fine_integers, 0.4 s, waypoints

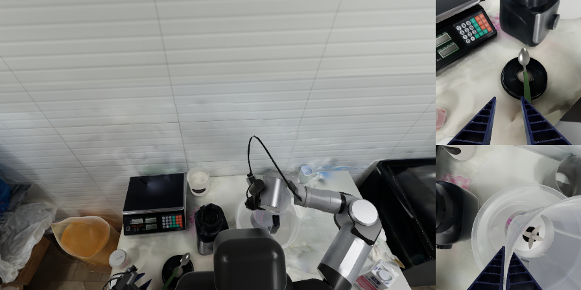R 399 -146 288, 36 7 -93, 31 -95 5, 5. L 163 344 160, 61 -47 -64, -62 -79 0, 39. Camera -66 39 1222, 67 -3 -74, -6 -100 -2
39858,-14571,28842,-30378,-4892,-5792,541,16315,34406,16021,24752,-8537,11625,3884

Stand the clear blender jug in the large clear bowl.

39829,-14589,26498,-30379,-4876,-5748,0,16316,34398,16027,24761,-8525,11628,4008
